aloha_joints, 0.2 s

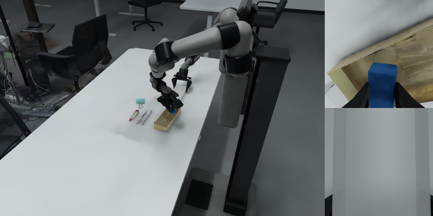R joints -43 73 -77 -90 13 -16 -41, 312 -284 20, 0 50 -87, 100 -1 0, 75. L joints -77 14 -106 -84 -57 -39 -17, 294 -25 53, -15 -19 -97, 57 78 -24, 24. Camera -34 1058 870, 27 -77 -58, -95 -33 0
[-1.345, 0.240, -1.844, -1.474, -0.998, -0.681, -0.293, 0.27, -0.755, 1.278, -1.349, -1.565, 0.227, -0.274, -0.718, 0.83]

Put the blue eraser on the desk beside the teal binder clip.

[-1.364, 0.248, -1.837, -1.482, -0.990, -0.688, -0.293, 0.16, -0.755, 1.278, -1.349, -1.565, 0.227, -0.274, -0.718, 0.76]
